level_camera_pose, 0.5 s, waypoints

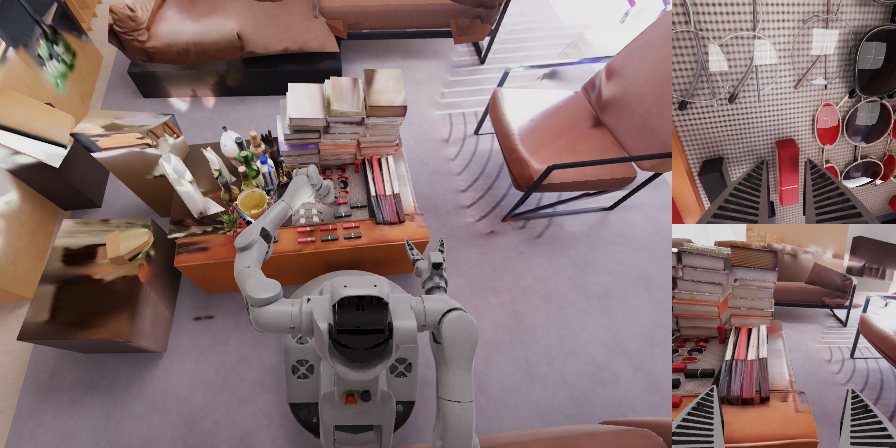R 309 1180 541, 2 36 93, 100 -4 0, 119. L -19 1357 819, 33 92 23, -8 -22 97, 34. Camera 1383, -1 89 46, 100 1 0
R577795385502536593600496500119 L495839455533592523492478597034

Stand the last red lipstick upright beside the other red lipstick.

R577795385502536593600496500118 L495840455532592523491478597028
